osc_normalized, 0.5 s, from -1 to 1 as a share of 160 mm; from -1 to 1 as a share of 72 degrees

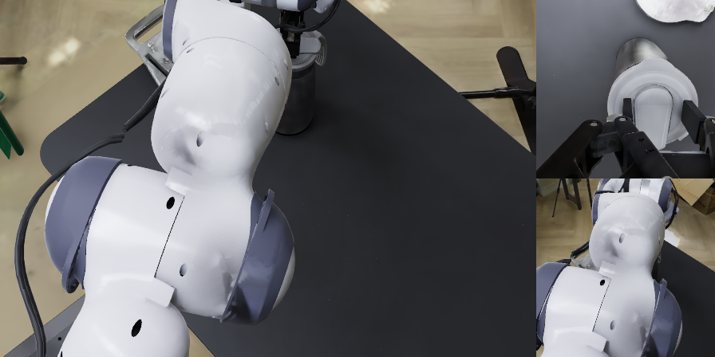R 636 390 248, -2 -1 -100, 69 72 -2, 50. Camera 199 -67 1169, 25 29 -92, 76 -65 0

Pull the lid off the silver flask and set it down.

[-0.001, 0.004, 0.000, 0.000, 0.000, 0.000, -0.13]
